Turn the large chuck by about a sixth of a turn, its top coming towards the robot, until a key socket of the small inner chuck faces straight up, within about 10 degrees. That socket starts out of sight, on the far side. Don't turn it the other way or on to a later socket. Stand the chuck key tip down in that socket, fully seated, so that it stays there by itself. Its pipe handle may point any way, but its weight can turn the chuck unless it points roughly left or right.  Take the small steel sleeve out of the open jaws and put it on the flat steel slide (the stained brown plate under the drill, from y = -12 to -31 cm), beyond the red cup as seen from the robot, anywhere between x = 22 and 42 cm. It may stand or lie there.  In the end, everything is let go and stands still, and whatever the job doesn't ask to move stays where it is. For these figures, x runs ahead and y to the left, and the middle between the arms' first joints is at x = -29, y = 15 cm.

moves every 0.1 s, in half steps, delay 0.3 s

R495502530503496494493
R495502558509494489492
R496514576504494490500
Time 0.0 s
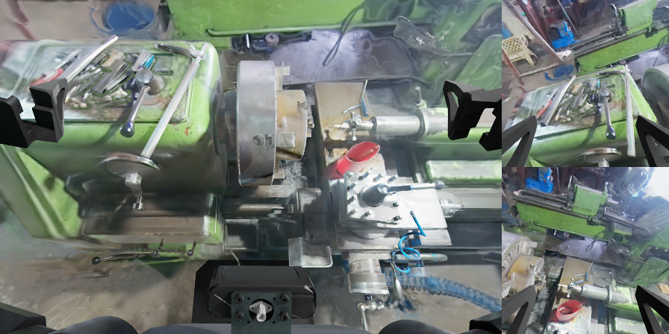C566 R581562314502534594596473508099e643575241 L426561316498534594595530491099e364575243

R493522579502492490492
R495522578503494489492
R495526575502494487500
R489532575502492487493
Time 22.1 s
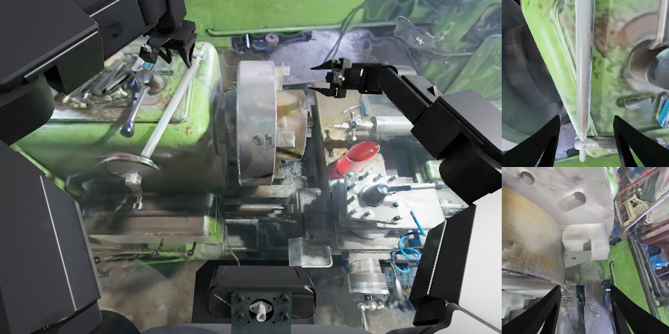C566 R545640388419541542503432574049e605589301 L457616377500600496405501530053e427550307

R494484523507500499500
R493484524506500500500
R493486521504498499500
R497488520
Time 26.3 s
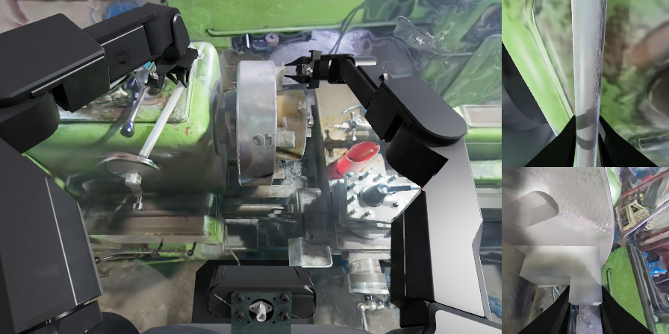C566 R529644400418541540500430571026e582591312 L455632374499600496405500530020e423558309

hold
hold
R500498494504500501490 L509470497
R502494490508500500490 L516442496500498497490
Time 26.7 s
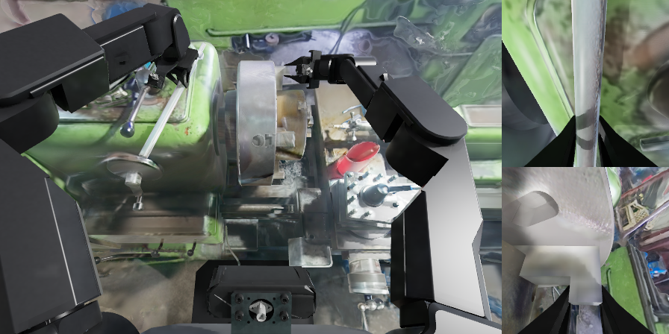C566 R529644400418541540500430571026e583591312 L455632374499600496405500531020e423557309

R497490486511500503490 L517420497501498496490
R497490486507498504490 L513420510509498494490
R497484477510496504490 L524406516516494490490
R497480475516498504490 L537400509514490486490
R498474466520496506490 L541392505516490485490
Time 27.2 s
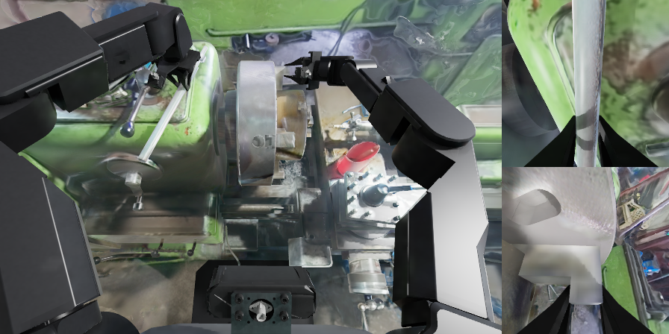C566 R529643399420540544499426567027e586591310 L457629370499600491405502532020e423556308

R497480472513496504490 L530414507514494489490
R498480469513496504490 L534426503516492485490e500452477
R498480469518498504490 L547432496514486480490e497456477
R496478462523496503490 L550420491517490486490
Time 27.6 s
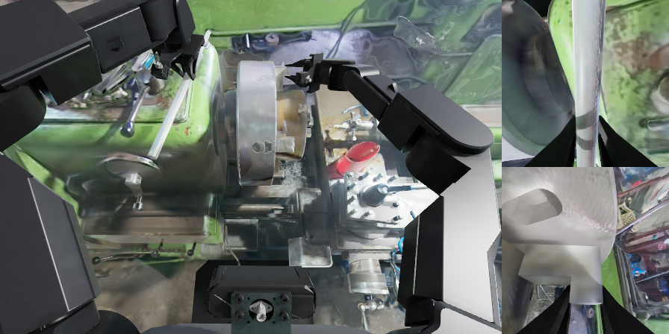C566 R529640396420536547499420560027e593592307 L464618369505600495404506527020e423550306

R498484469514496503490 L541430499517494486490
R498484466514496503490 L545432495517494483490
R498482463518498504490 L552436494516486479490
R498480458523498503490 L564428488516488476490
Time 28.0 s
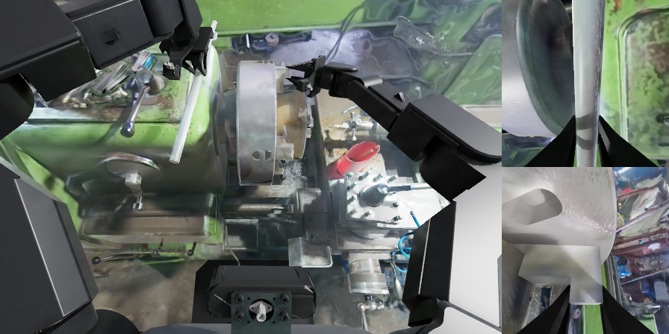C566 R529637392419530551499413550027e600593304 L473613366515599501403514521020e422546303

R498486466514496503490 L542434498514494483490
R498488463514496503490 L545436495514494483490e497472483
R500488463518498502490 L555434494517486478490e497476486
R498486458521498502490 L565424489520488478490
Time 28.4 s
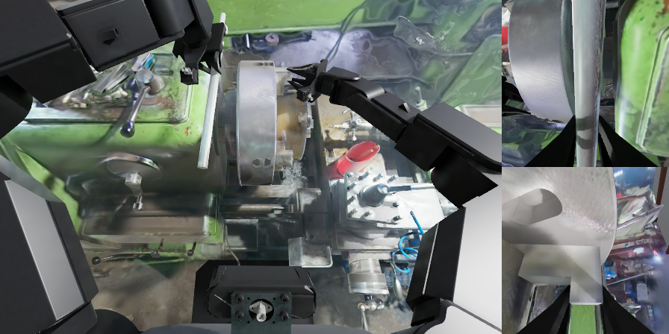C566 R529635388419523554499408539027e605595300 L483609362525597508404524515020e421544302

R499490465513498502490 L550430493516496482490
R498490463514496503490 L552438491516496485490
R498490460518498502490 L559440492517488480490
R498490455521498502490 L577432484517492475490
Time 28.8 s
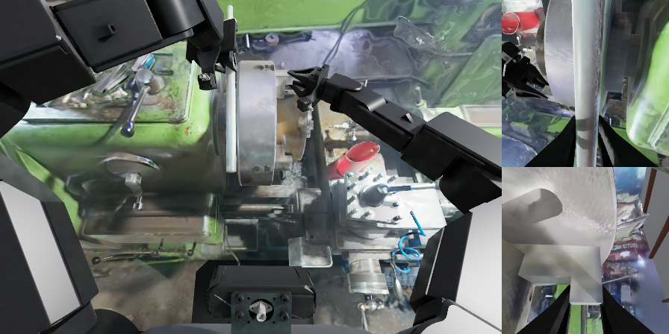C566 R529633383419516557499404527027e609596297 L492604359535592516406534508020e420544302

R498494463513496502490 L558450488510498482490
R499496459514496503490 L560458487509498483490
R499494456520498503490 L564454494514486478490
R499496453521496502490 L572446491514488475490
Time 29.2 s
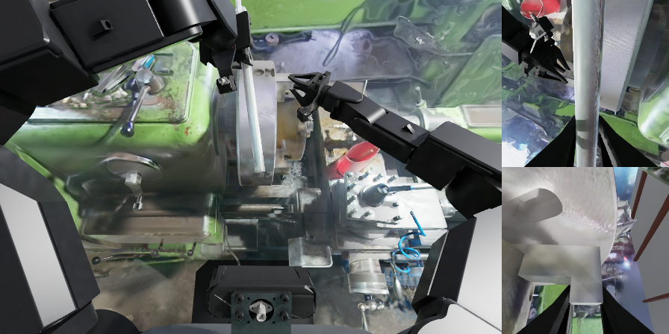C566 R529631378419509558499401515027e612598294 L501598356543587526410543504020e420546302

R498496446524496502490 L579446487514490472490e520520517
R499498445524498502490 L578450491514488472490e524524519
R499500450518496502490 L564456496514492478490
R499500459513496502490 L555460502512492478490
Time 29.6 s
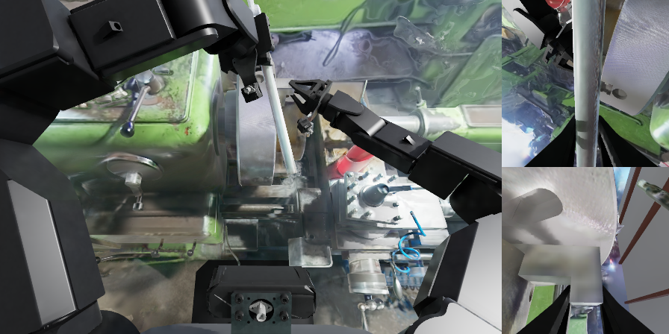C566 R528631372419501559499400500027e615601291 L512595354550579536415553499020e422551306

R499500467511498503490 L545462506510488479490
R499500470508498503490 L542464506509492480490
R499500473507498501490 L538464505506494483490
R500500475507498501490 L530464507506492486490
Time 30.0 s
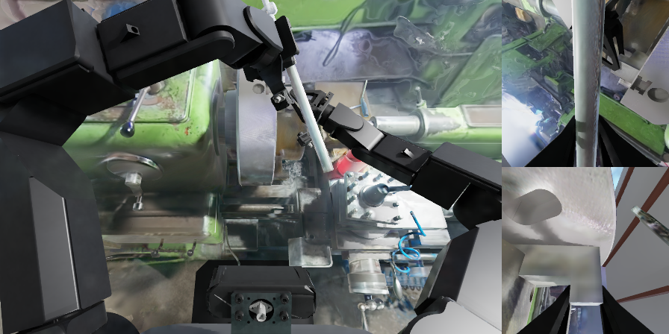C566 R528631365419493558499401486027e617603288 L522593353555570546423563496020e426557309

R500500477 L523462506506496489490
R499500476504498501490 L517464506504498490490
R499502473507498501490 L508464509503498492490
R500502469510496502490 L508466509503498492490
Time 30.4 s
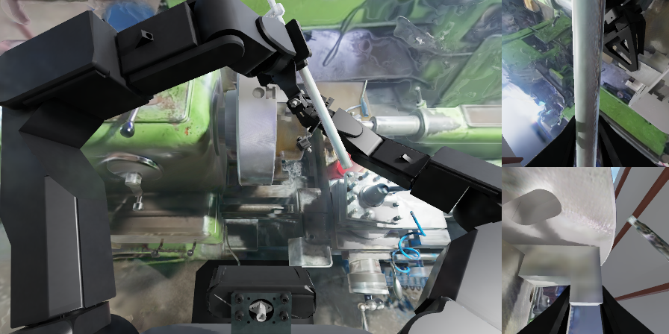C566 R528631363419489557499402481027e617605288 L527593352557565550427568495020e428562312

R500502472507496501490 L508464509504498493490
R500502477 L508464509504498493490
R500500480503498503490 L507472504503500494490
R500500480 L503478506
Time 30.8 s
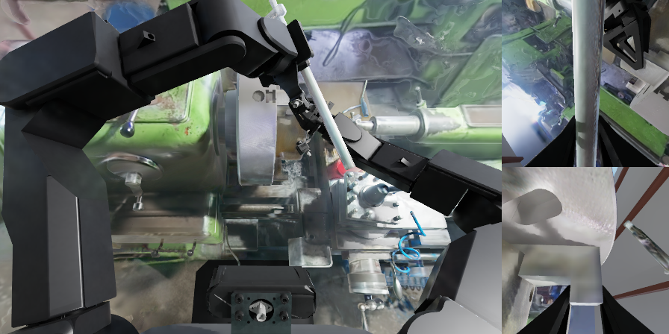C566 R528631361419486557499403475027e617606287 L528592352558565550428569495020e429562312

R499500482 L500482508
R500500486 L499486507
R500498486 L500494503
R500500486
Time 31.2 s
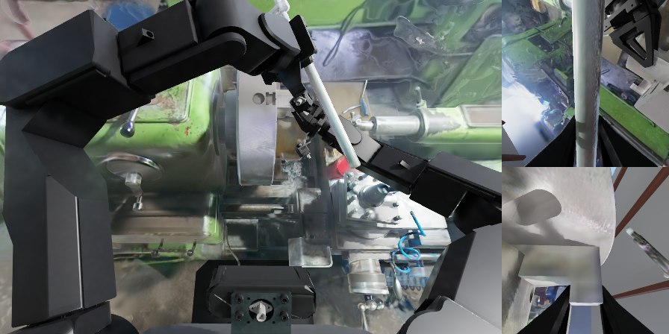C566 R528631360419485557499404473027e617607287 L529590352560563550429571496020e429562312

R500500486
R502500487
R500498489
R502498490
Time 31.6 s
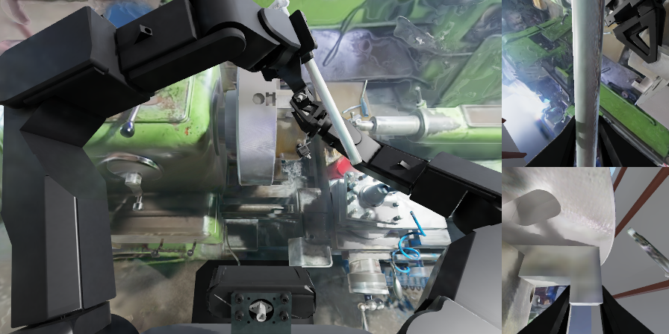C566 R528632359419485557500404473027e617607286 L529588353560562551430571496020e429561312

R501498493
R500498494
R501498496
R501498496
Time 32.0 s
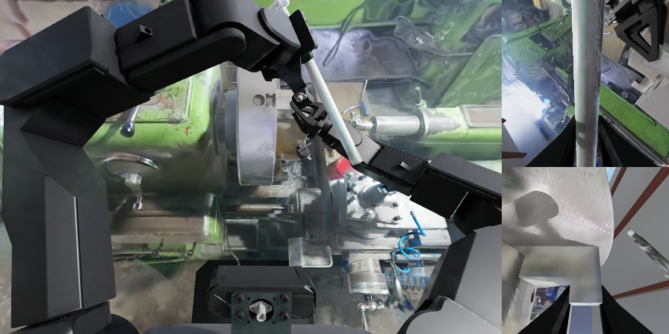C566 R528632359419485556500404474026e618607286 L529588353560562551430571496020e429562312

R501498496
R501498496
R501498496
R501498496
R501498496
R501498496
R500498497
R500498497
R501498496500500500520 L527500507504490487490
R501498496500500500520 L552500513510480476490
R519496485486500503518 L571512506506482472490
R540502486469506502500 L572524502505484473490
R551496492469506502500 L566516508506480472490
R544490502473502504500 L564510511507478470490
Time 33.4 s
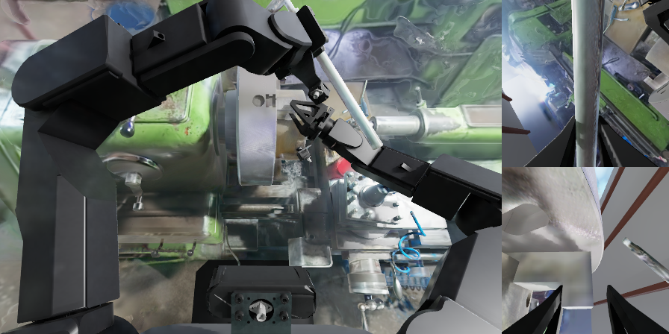C566 R528631356418484555502403475043e619606285 L535586356560551562439579494020e433567314

R528490534486504503500 L565508512509480472490
R523494555494504500500 L566512508507482473490e566546505
R523500572496506499494 L562518506509480472490e565546501
R523500584499508499494 L555526505510480476490
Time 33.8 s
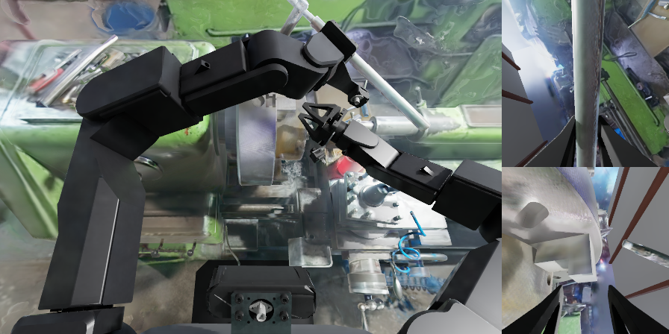C566 R535631354419494558505400496044e624602280 L549587359558534575458590491020e445579317

R513496579500504500494 L540552500506482477490
R516494579499506499500 L528564497507480476490
R518490561500508500500 L516552493503490489490
R514486548503506500500 L507546487500498494490
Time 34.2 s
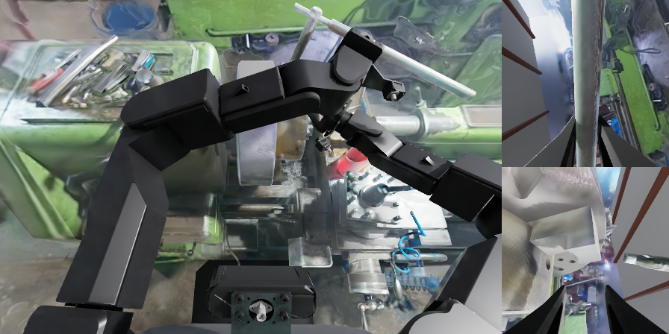C566 R539633362418496558505400501038e623601282 L559587362549515586481598494020e457589318

R508490540 L494530489504496493490e494518497
R504488541 L493532484504498493490e492520497
R505486537 L497536480503502497490
R505486534500506500500 L493530482503500497490
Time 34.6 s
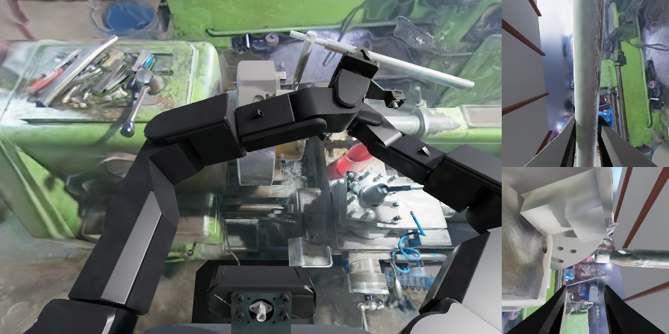C566 R541634369419497558505400502037e620601285 L560596364540508591493600495020e462599316

R504488533 L493522484503500497490
R502484531 L497516483504502496490
R501486530 L499516482506504497490
R504486530 L499520479504504499490e492508500
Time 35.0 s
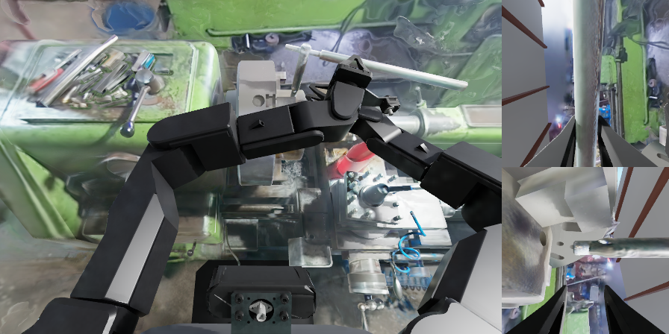C566 R542634372419498559504400502037e619602287 L559601363536505593497600496020e463602316

R503486528 L497518480503502497490e492506500
R501486527 L502510482
R500486523 L504504482501506501490
R500484523 L504504482501506501490
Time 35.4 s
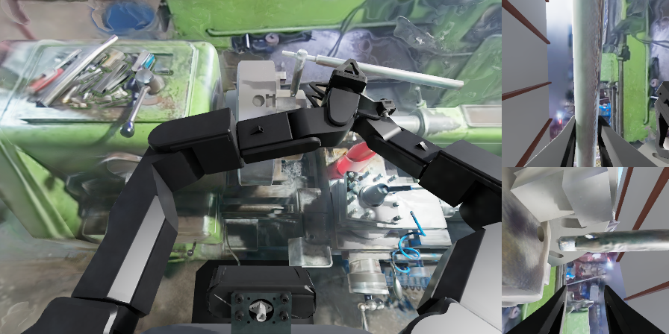C566 R543634374419498559504400502037e618602287 L557604363534502594500600498020e462605315

R500484523 L504502482501506501490
R500484523 L504502482501506501490
R498488516 L504502482501506501490
R500496508 L506502486
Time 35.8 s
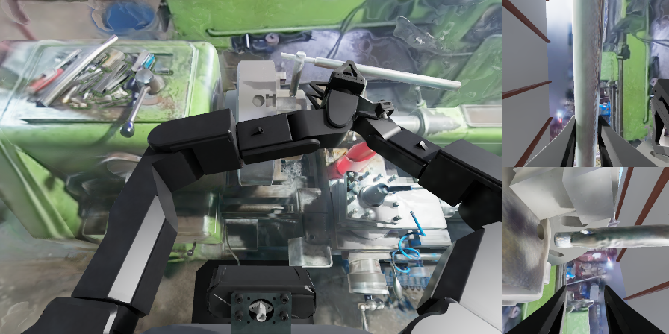C566 R543634374419498559504400502037e618602288 L557604363534502594500600498020e462605315

R501502504 L503502492
L500502497
hold
hold
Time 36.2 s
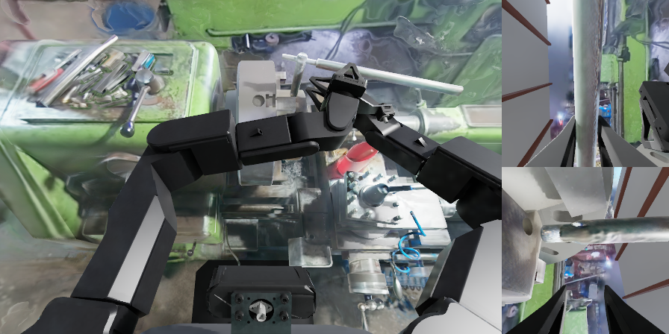C566 R542632376420497560505400502037e617601289 L558604361535502593500600498020e462605315

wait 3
L496504499
L489506497501500499490
L490506498
L492508500501500499490
L496508499
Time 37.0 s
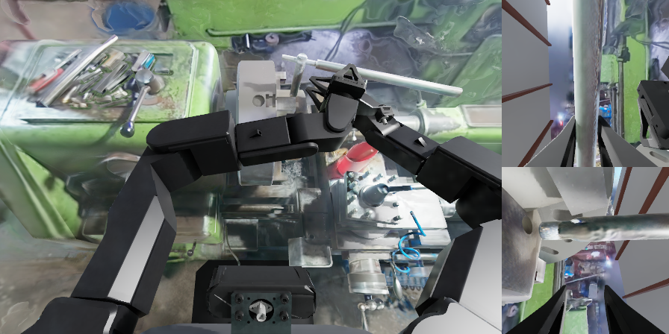C566 R542632377420497560505400502037e617601289 L557605361536501593500600499020e461605315

L497506497
L499504499
hold
hold
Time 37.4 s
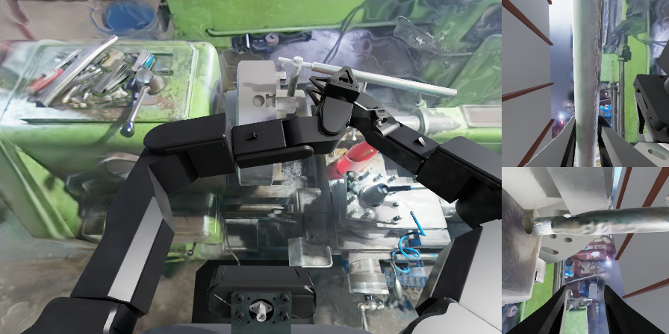C566 R542632377420497560505400502037e617601289 L556606361535500593500600500020e459606315

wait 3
L499500501
L497502503
L499506501
L499508501
L500512500
L500514500
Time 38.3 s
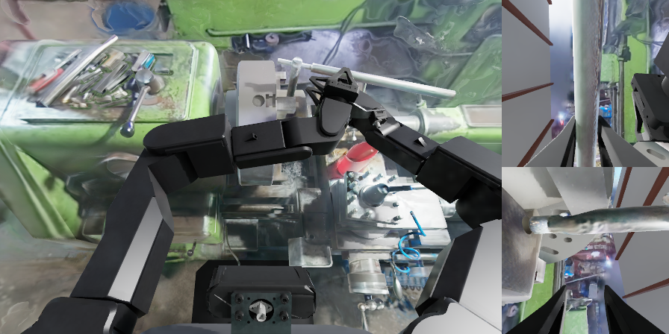C566 R542632377420497560505400502037e617601289 L555607361536500593500600500020e459607315

L499514501
L499514501
L499514504
L499516504
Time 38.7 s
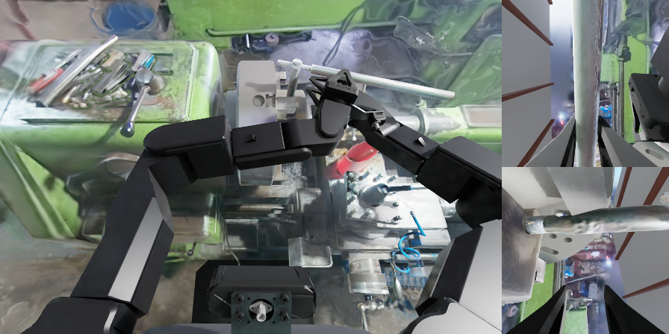C566 R542632377420497560505400502037e617601289 L555608360536500593501600500020e459608315

L499514504
L499514504e501494501
L499514504e501494501
L501512504
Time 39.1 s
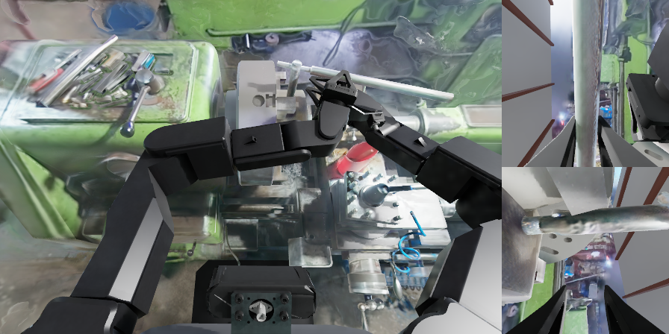C566 R542632377420497560505400502037e617601289 L555608360536499593501600501020e459608315

L500504506
L500504506
L500502506
L500500506
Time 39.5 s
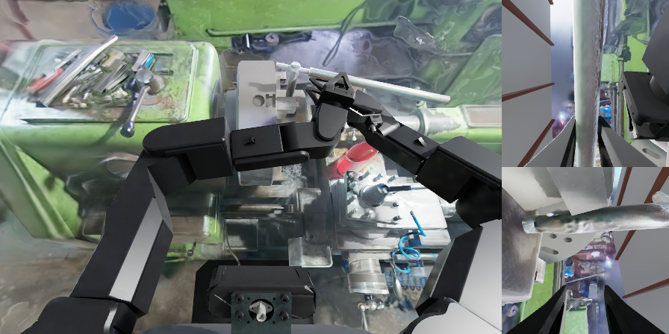C566 R542632377420497560505400502037e617601289 L555610360536499593501600500020e458608315

L500498506
L500496503
L500496503
L501496501
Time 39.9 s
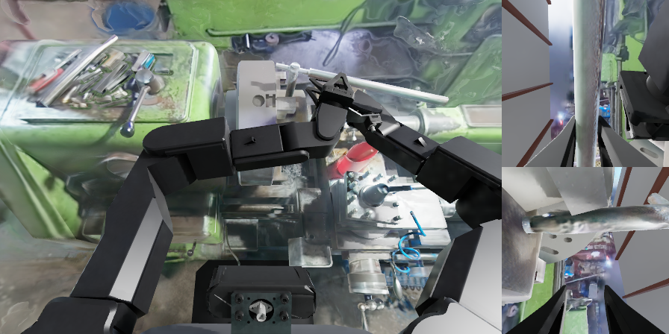C566 R542632377420497560505400502037e617601289 L555611361536501593500600499020e458608315

L501496501
L500496500
L501496499
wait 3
R521512482496502493500 L501500499
R541526462493506484500 L500502500
R554532444492506480500 L501504499
R544528454492502486500
R534522452493500487500 L501506499
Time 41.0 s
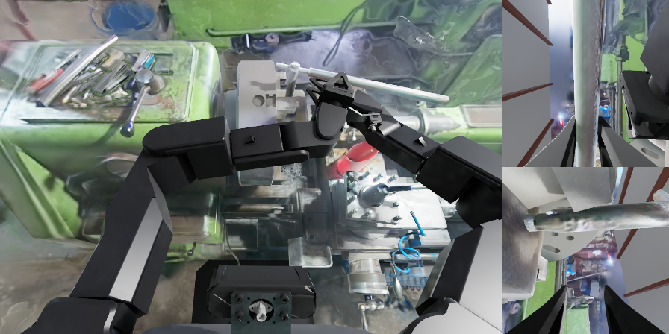C566 R544633376421500562503400503037e618601288 L555610361536500593500600500020e458608315

R537522444492504483500 L501508499
R549528430490504482500 L501508499
R542522451493502487500 L501508499
R532514449492504491500 L500510497
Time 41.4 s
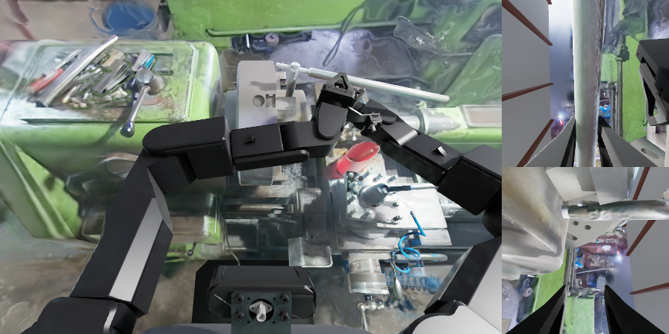C566 R552637370425511565493401508037e624597281 L555610361536500593500600500020e458608315

R535506438489506491500 L501510496
R545504420487504490500 L500512497
R539504445492504491500 L501512499
R526498444492504494500 L501514499
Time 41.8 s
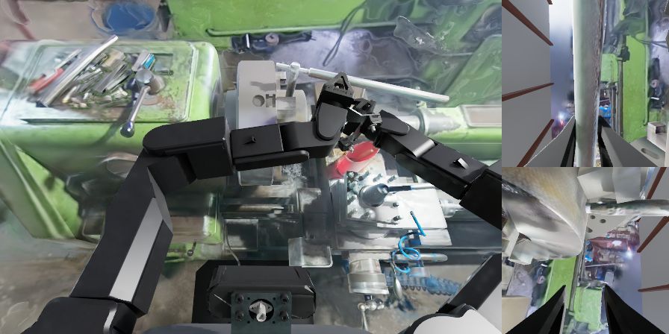C566 R559640361429520567485402514037e630593273 L555610361536500593500600500020e459608315

R526494435487506496500 L500516497
R538488418484506496500 L501518496
R535494444490506496500 L501518496e500500500
R522490445492504500500 L500520497e500502500
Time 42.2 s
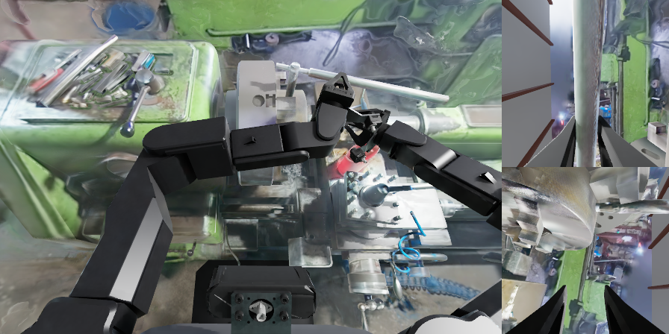C566 R566640352433528569481404521037e636588264 L555610361536499593501600500020e459608315

R525492434486506500500 L501518499
R535484424487508498500 L499510499
R532490444492508497500 L499510499
R516494454492504500500 L499512499
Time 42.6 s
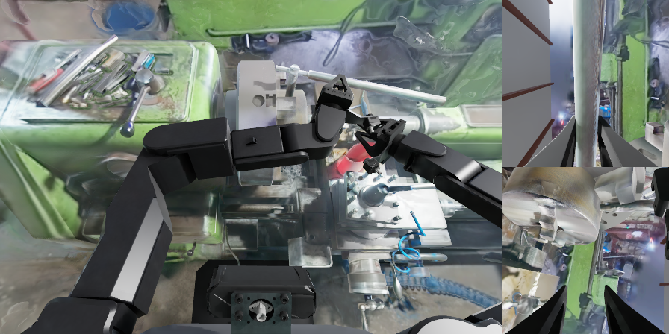C566 R572638342437535569480406530037e640583253 L555612361536500593500600500020e459607315

R509494455492502500500 L499512499
R519490456493504499500 L499512499
R519490462494504500500 L499512499
R512492469496502501500 L499514499
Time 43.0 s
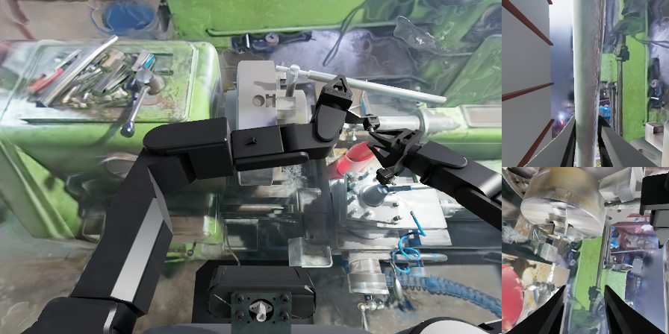C566 R578635334441540570481409536037e643579243 L555613361536500593500600500020e459607315

R507494473496502501500 L499514499
R509494475 L499514499
R507492476497502500500 L499512499
R510492476 L499514499
